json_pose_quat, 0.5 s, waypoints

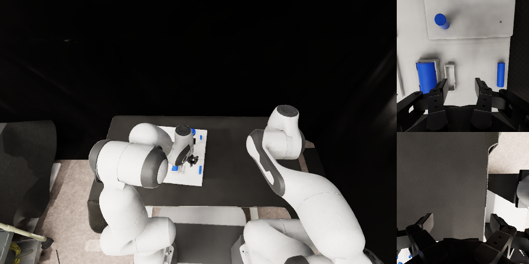R 320 -251 308, -3 1 -100, -100 1 3, 85. L 419 108 70, 0 0 -100, -12 -99 0, 42. Camera -154 41 1202, 57 0 -82, 0 -100 0
{"right": {"position": [0.320, -0.251, 0.308], "rotation": [0.008, 0.702, -0.712, -0.012], "gripper": 0.085}, "left": {"position": [0.419, 0.108, 0.070], "rotation": [0.001, -0.998, 0.059, 0.000], "gripper": 0.042}}

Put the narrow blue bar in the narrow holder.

{"left": {"position": [0.409, 0.033, 0.060], "rotation": [0.001, -0.999, 0.047, 0.000]}}
